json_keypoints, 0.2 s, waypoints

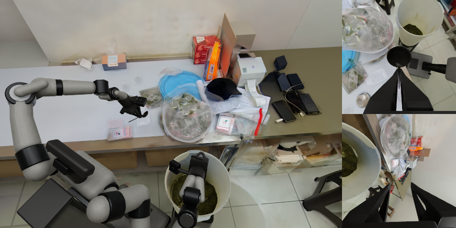R 307 -315 318, 83 22 -52, 48 22 85, 49. L 374 61 258, 11 -54 -84, -97 -23 1, 4. Camera -61 -409 1140, 49 32 -81, 54 -84 0
{"right": {"points": [208.1, -341.6, 380.0, 290.8, -322.8, 288.4, 323.8, -308.0, 347.0]}, "left": {"points": [360.6, 125.4, 358.1, 362.3, 58.4, 257.8, 386.1, 63.9, 257.5]}}

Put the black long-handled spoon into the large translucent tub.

{"right": {"points": [212.6, -355.4, 366.3, 294.6, -327.6, 276.2, 328.9, -320.8, 336.4]}, "left": {"points": [356.1, 106.6, 360.8, 362.5, 29.5, 268.5, 382.2, 32.9, 269.2]}}
